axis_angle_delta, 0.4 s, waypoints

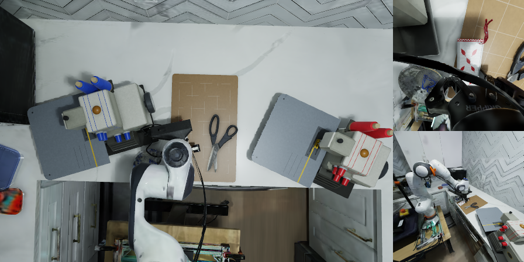R 492 -8 11, 0 1 -100, 26 -96 -1, 65. Camera 536 -60 1147, 3 0 -100, 7 -100 0

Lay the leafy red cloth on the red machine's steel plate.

position: 0.0 0.0 2.6; rotation: 0.05 -0.13 0.99 0.7; gripper: 2.6
